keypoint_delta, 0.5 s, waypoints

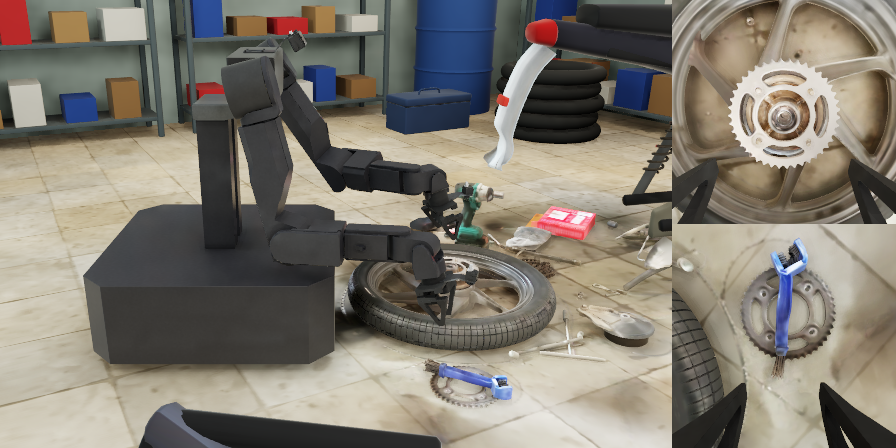R 252 736 1395, 29 95 -12, -41 1 -91, 54. L 315 673 1797, 28 96 9, 28 0 -96, 99. Base. Camera 908, 0 34 94, 100 0 0

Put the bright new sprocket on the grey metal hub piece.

R500500500502500504498500496 L501499501501501496498500505 B500500500
